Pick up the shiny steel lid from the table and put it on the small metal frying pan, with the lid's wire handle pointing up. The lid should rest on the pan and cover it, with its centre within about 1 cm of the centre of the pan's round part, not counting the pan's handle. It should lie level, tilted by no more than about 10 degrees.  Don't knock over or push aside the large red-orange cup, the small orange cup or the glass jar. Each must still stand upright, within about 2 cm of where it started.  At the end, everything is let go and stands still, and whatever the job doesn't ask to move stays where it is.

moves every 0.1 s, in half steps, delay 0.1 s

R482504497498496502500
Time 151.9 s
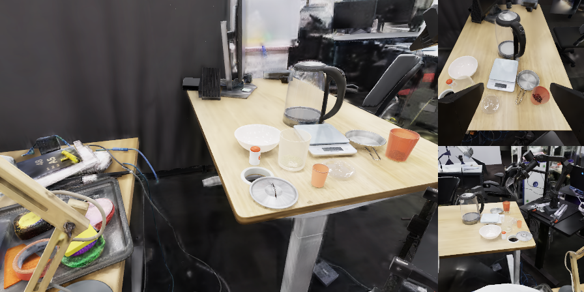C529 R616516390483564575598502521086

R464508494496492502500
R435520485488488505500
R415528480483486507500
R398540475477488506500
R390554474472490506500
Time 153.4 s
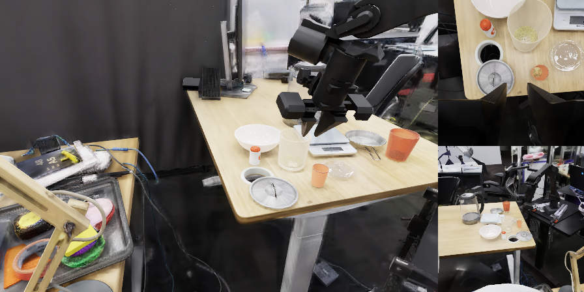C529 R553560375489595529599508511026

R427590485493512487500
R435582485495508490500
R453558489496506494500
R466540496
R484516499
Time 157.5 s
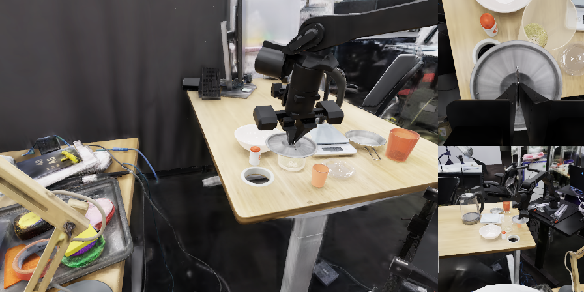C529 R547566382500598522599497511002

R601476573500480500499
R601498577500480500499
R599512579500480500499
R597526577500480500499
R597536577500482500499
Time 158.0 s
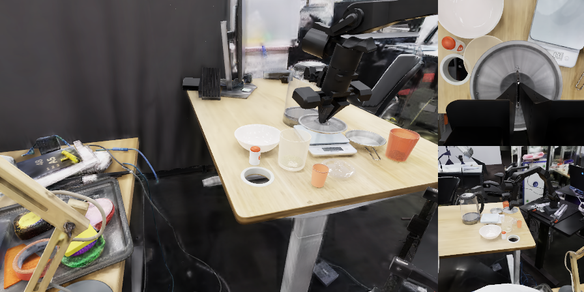C529 R570563399496598521597498526002

R593544579500484500499
R589552578500484500499
R579550572500488500499
R570546563500492500499
R549534546
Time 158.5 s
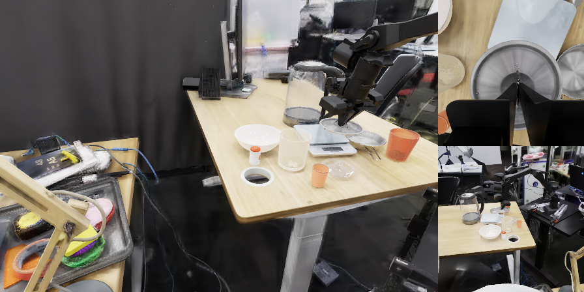C529 R595575419492598519592500539002

R536524533
R513510517
R504502506
hold
hold
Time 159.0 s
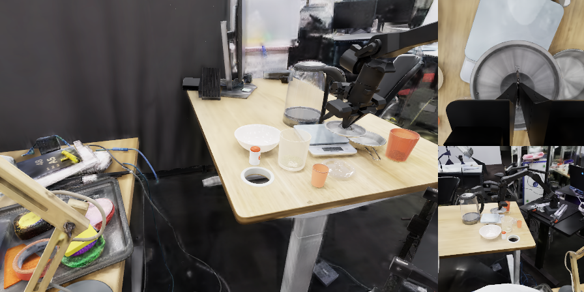C529 R601579424492598519592500540002

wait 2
R514502507
R527504512
R551508520
R562508526
R570512531
R572512533
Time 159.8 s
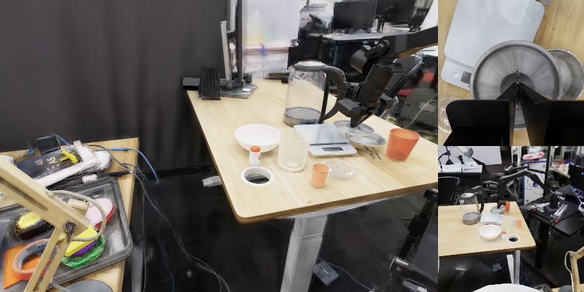C529 R611581429491598519592500540002

R572524529
R566530529
R547540519
R527546512
R510536505
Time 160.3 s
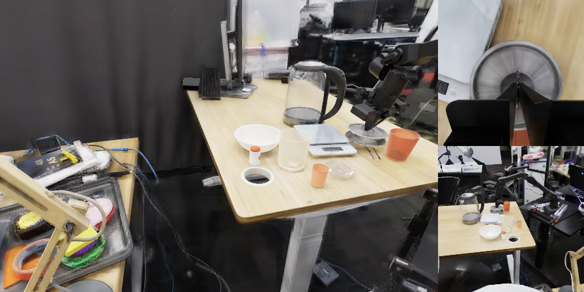C529 R626588435491598519592501540002

R502524500
R500514500
R500512500
R500508500
R502504498
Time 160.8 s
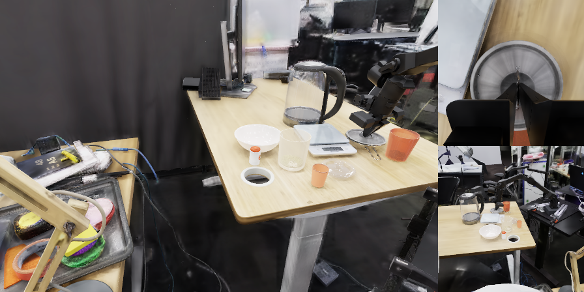C529 R626593435491598520591501540002

hold
hold
hold
hold
R500500500498500500525
R500500500498500500525
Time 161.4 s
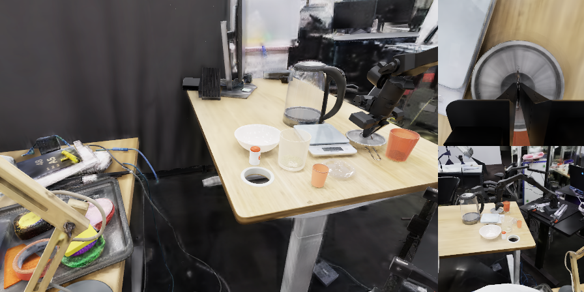C529 R626593435491598519591501540002

R500498500500500500520
hold
R500480498
R500462498
R501436490
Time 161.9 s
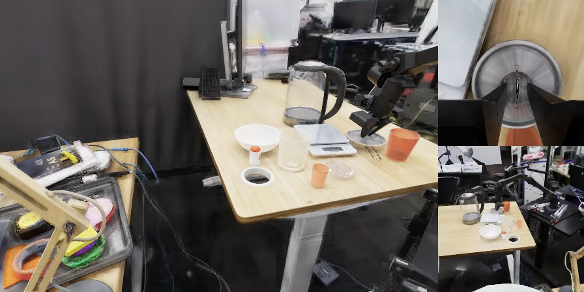C529 R626591435491598519592501540026

R501416482
R501424480
R501440482
R501474488
R500492496
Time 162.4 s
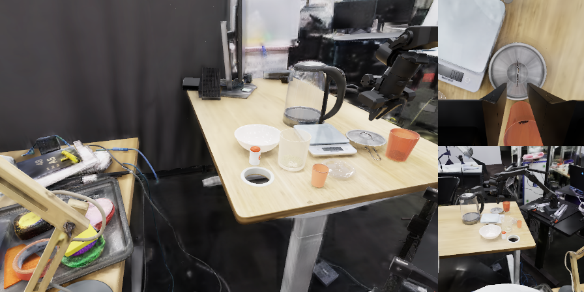C529 R626576432491598519592501540026

hold
hold
hold
hold
hold
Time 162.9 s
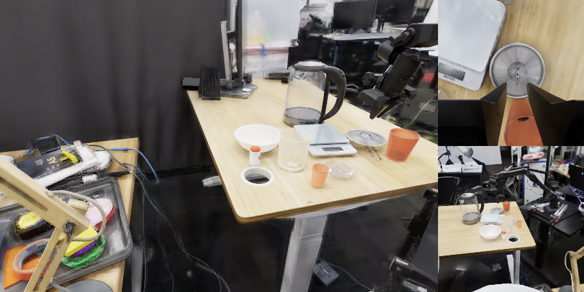C529 R627574431491598519592501540026

hold
hold
hold
hold
hold
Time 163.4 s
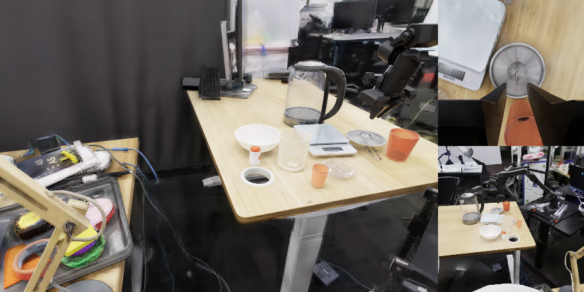C529 R627575431491598519592501540026

hold
hold
hold
hold
hold
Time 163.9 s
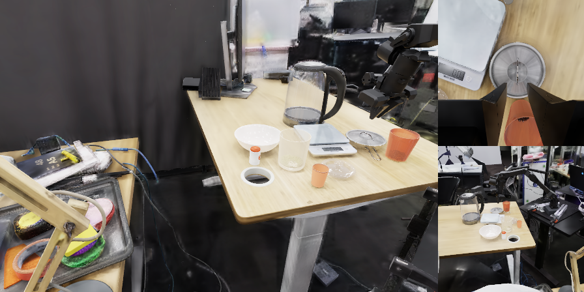C529 R627575431491598519592501540026

done
